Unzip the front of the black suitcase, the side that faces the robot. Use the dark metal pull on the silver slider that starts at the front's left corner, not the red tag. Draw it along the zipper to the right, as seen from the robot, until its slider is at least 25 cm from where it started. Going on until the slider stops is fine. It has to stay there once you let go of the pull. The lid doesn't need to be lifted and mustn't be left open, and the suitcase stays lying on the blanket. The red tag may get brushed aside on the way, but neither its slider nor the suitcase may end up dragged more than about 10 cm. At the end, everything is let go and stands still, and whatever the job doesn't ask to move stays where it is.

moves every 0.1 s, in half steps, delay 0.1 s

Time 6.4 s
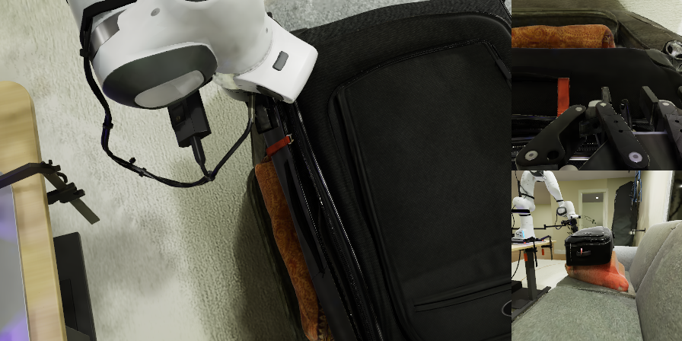C569 R497683346517598513472492596035e424535303

hold
hold
hold
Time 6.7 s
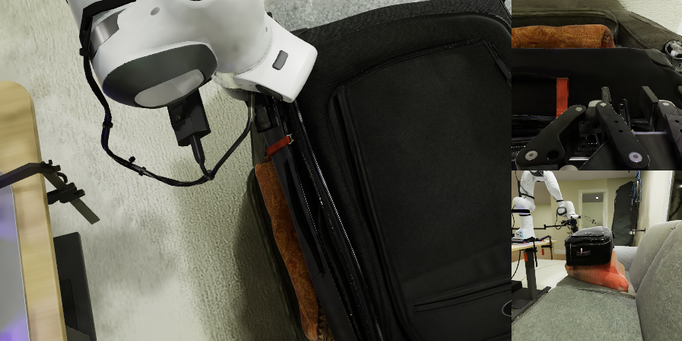C569 R497683346517598513472492596035e424535303

hold
hold
R499500497499500497465
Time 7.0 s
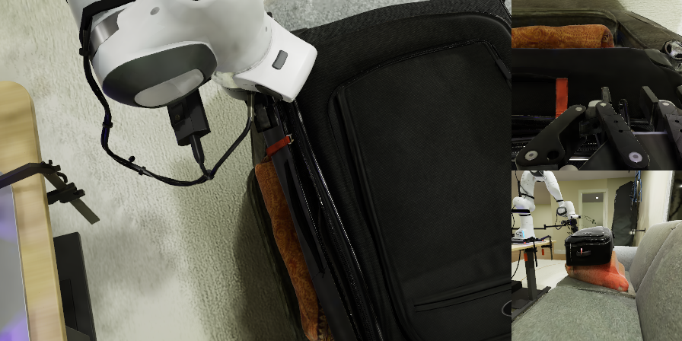C569 R497683346517598513472492596035e424535303

R499500497499500497465
R497500496498500499465
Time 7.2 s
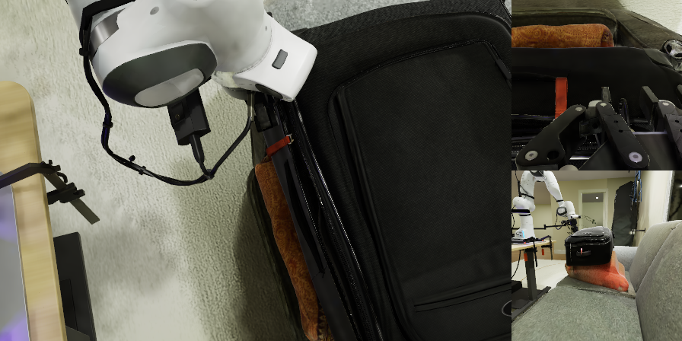C569 R497683347518598513472492596021e424535303

R496502494498500499480
R496500500500498500490
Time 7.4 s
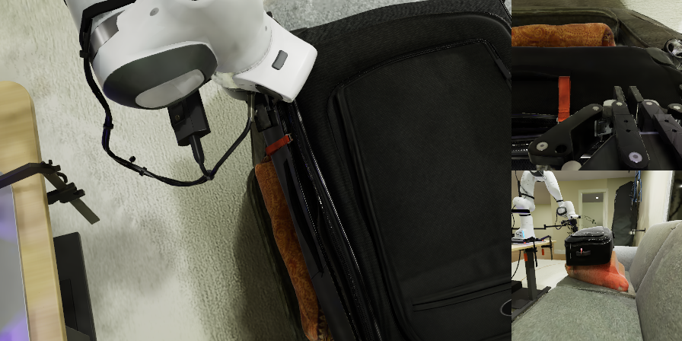C569 R498683346518598513472493596011e424535303

R496500500500498500490
R496500500500498500490
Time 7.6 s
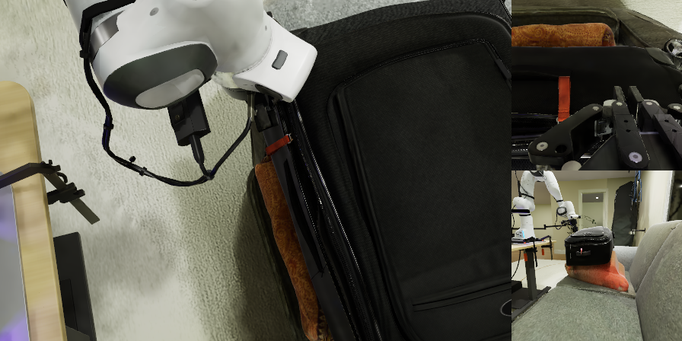C569 R498683346518598513472493596011e424535303

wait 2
R496500500
R496500500
R492498498497498510490
R490496497495498520490
R486492493489496535490
R485488490485496546490
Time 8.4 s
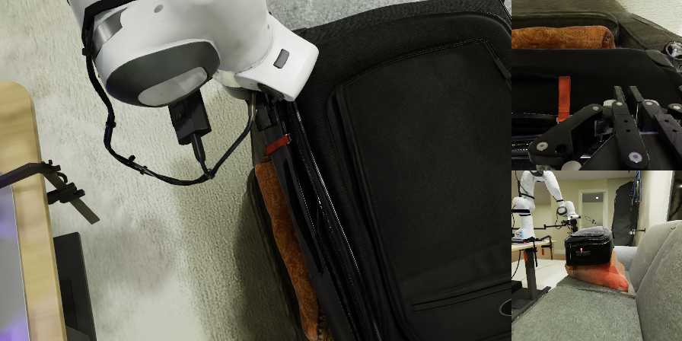C569 R497683346510599510472494596011e424535303

R486484484485496555490
R486484479484496557490
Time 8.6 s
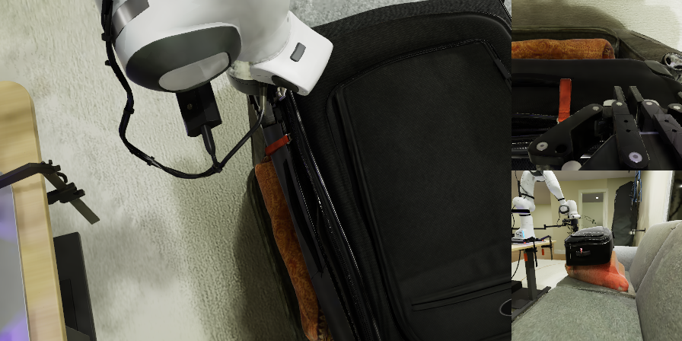C569 R496682345500600506472494596011e424535302

R491486473486496558490
R497490470488498559490
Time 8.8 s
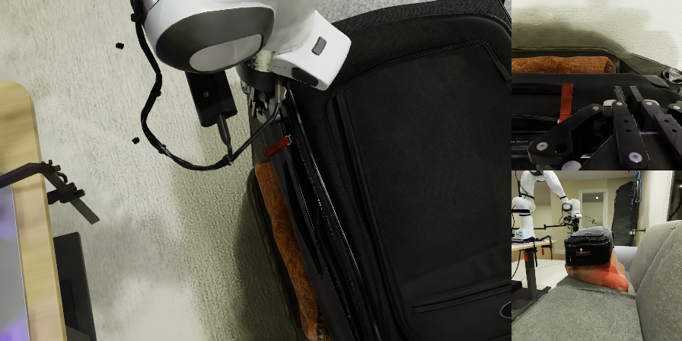C569 R494680343483599500471495596011e427536302

R506492461490498555490
R512494454490500551490
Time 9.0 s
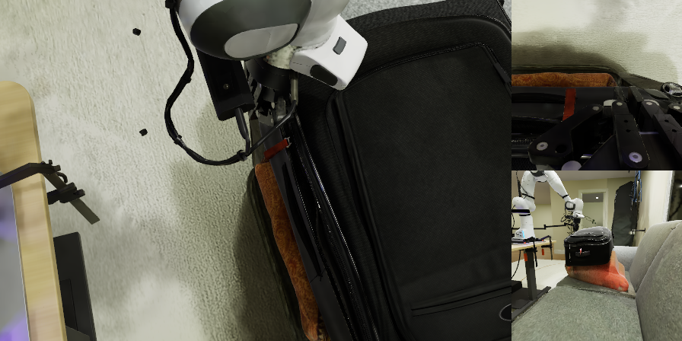C569 R493679341474596497471495595010e430538302

R516498446494500539490
R522502439496500529490
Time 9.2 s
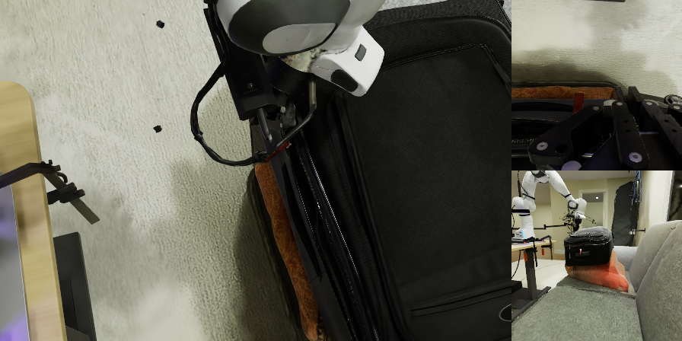C569 R494678338462592494471495595010e434541302

R526506430499502520490
R527508424501502512490
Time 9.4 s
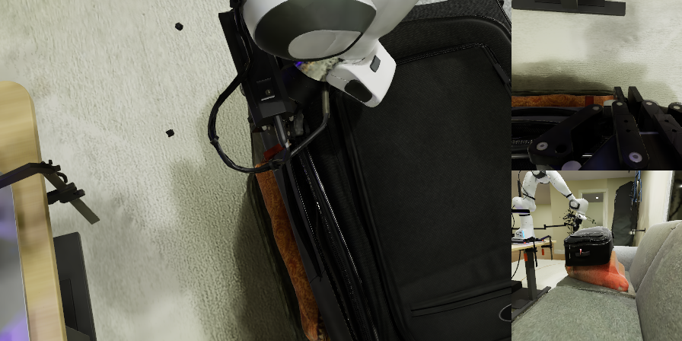C569 R495678334459591493471494596010e436542302

R530510419501502507490
R531510417
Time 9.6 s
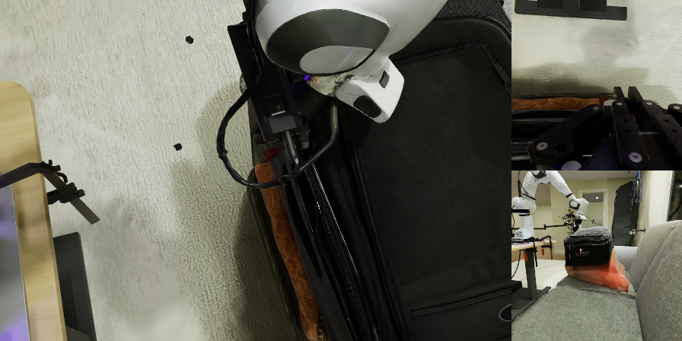C569 R496678330458591494471493596010e437542301

R532510415
R532510415
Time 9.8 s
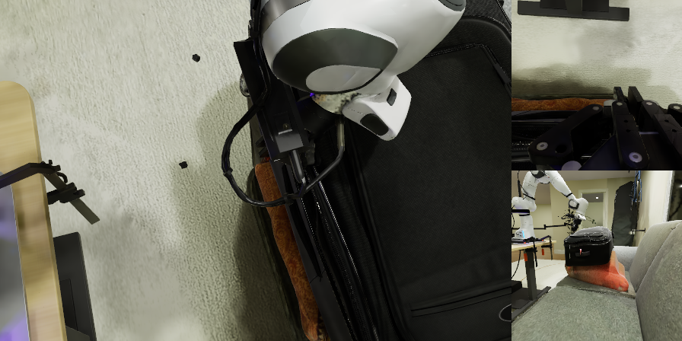C569 R498679324458590494471493596010e437542299

R532510415
R533510413
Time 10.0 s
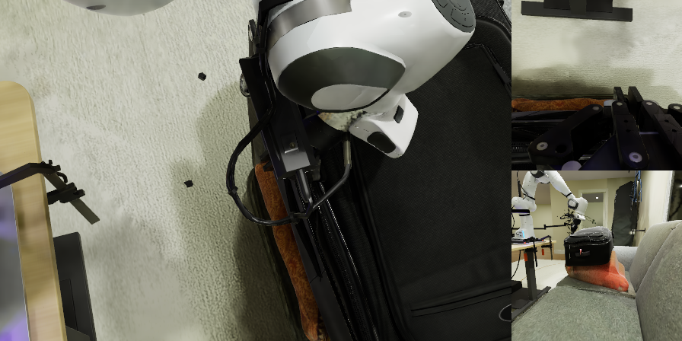C569 R499679319457590494472493596010e438543298

R533510413
R533510413
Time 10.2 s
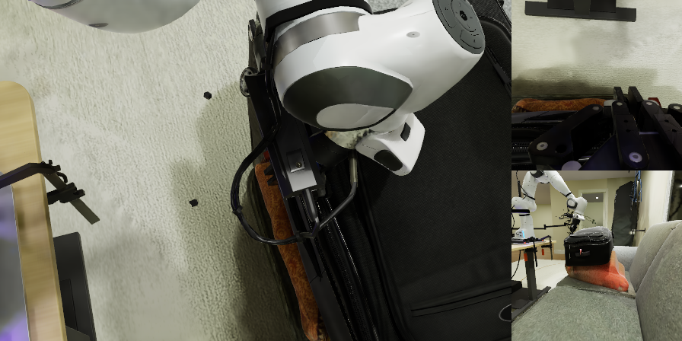C569 R500679315457590494472493596010e438543297

R533510413
R533510413
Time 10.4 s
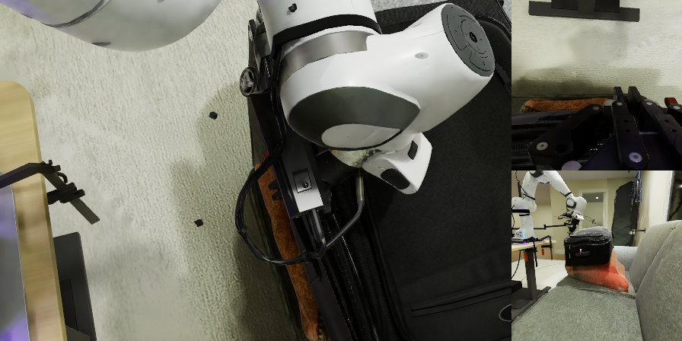C569 R502680309458590494472493596010e439543295

R534510412
R534510412
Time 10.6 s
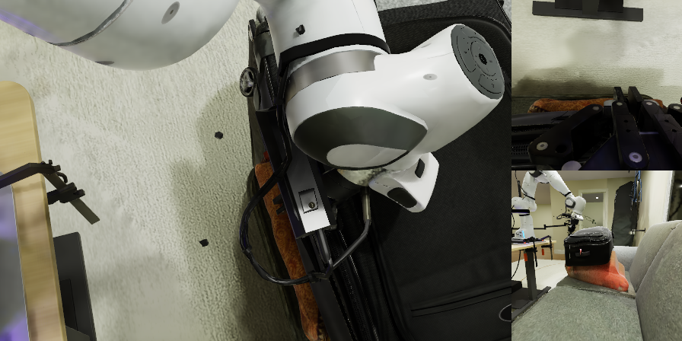C569 R503680304458590494472493596010e440543294

R534510412
R534510412
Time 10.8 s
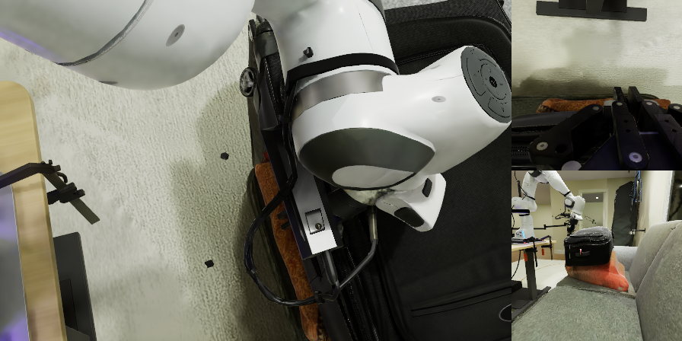C569 R505680300458590494472493596010e440544293

R535510410
R535510410
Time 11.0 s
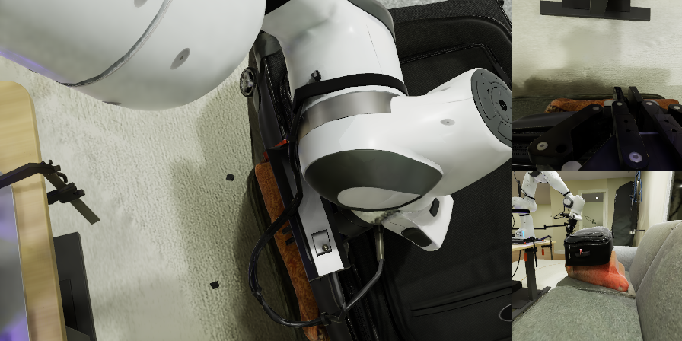C569 R506681294458590494472493596011e442544291

R535510410
R535510410
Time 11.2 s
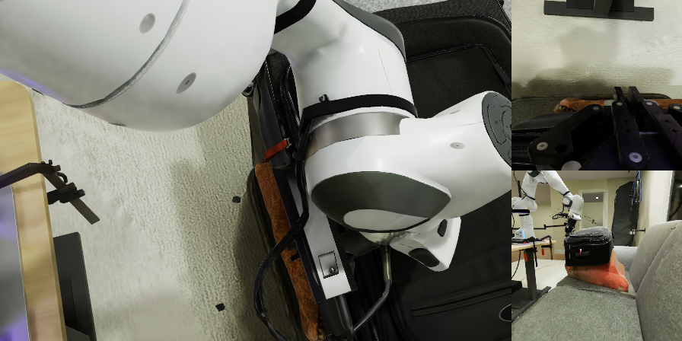C569 R508681290458590494472493596011e442545290

R528508431
R526508435
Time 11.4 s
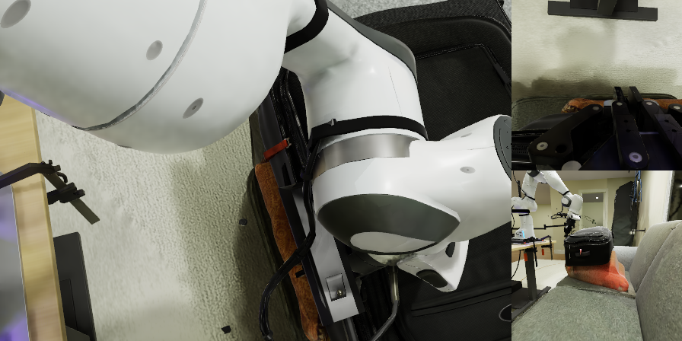C569 R509682286458590494472493596011e443546289

R526508439
R526508439
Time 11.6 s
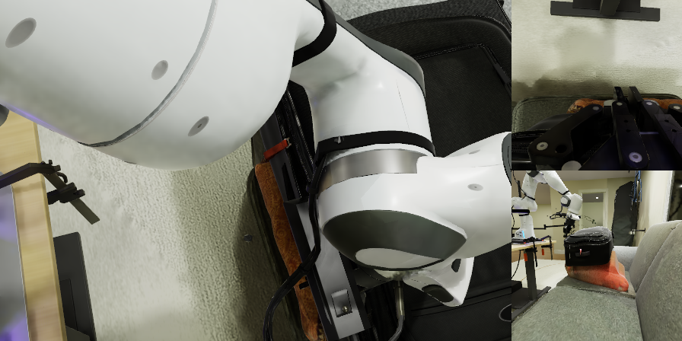C569 R510682283458590494472493596011e444546288

R522508448
R523508451
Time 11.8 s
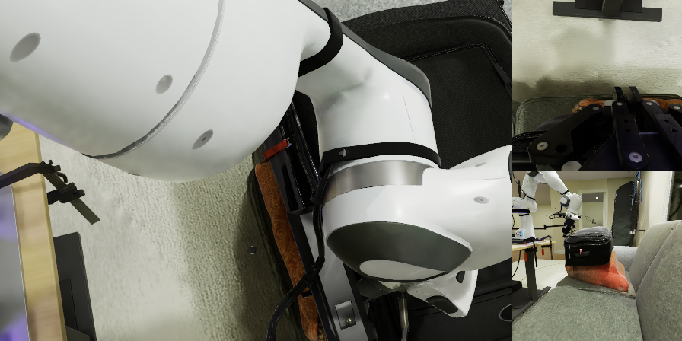C569 R510682280457590494472493596011e444547288

R521508455
R520508456
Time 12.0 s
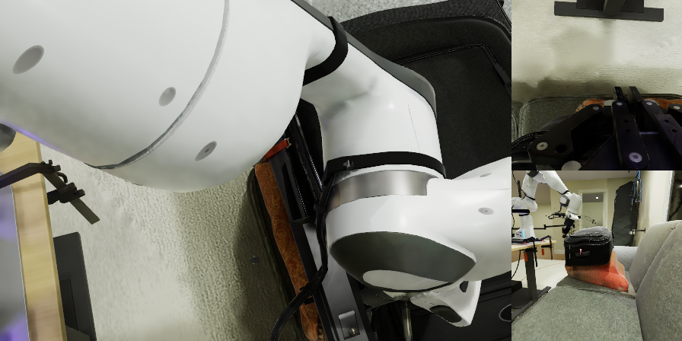C569 R511682278457590494472493596011e445547287

R520508456
R520506461
